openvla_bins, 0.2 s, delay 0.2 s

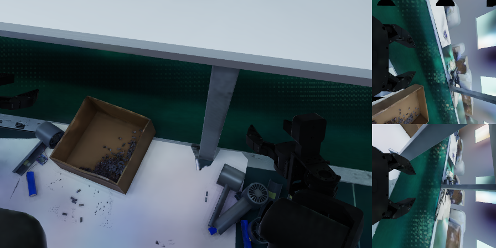R 209 6 699, -14 -45 88, 99 -14 8, 83. L -448 -108 765, 36 -35 86, 85 50 -16, 84. Camera 770, 0 -45 -89

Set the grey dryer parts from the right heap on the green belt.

133 159 116 126 119 110 194 131 140 122 127 113 171 193
